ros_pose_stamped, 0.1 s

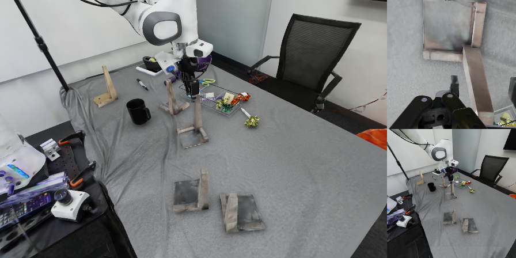R 624 -156 179, 0 -4 -100, 28 96 -3, 56. Camera 263 -713 611, 40 62 -68, 81 -59 -6
pose: {position: {x: 0.6238, y: -0.1559, z: 0.1791}, orientation: {x: 0.141, y: 0.990, z: -0.018, w: 0.005}}
gripper: {position: 0.0556}

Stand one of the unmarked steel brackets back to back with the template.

pose: {position: {x: 0.6457, y: -0.1590, z: 0.1712}, orientation: {x: 0.153, y: 0.988, z: -0.014, w: -0.006}}
gripper: {position: 0.0557}
